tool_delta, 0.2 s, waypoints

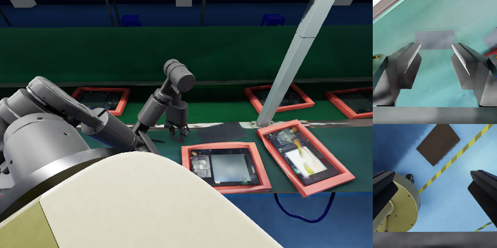R 582 547 -69, 1 100 2, 73 1 -69, 78. L -43 634 507, 0 100 0, 87 0 -49, 36. Base. Head 46 47. Camera 675, 0 74 68, 100 0 0

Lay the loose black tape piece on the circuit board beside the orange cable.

R500500500 L501500505500500499502
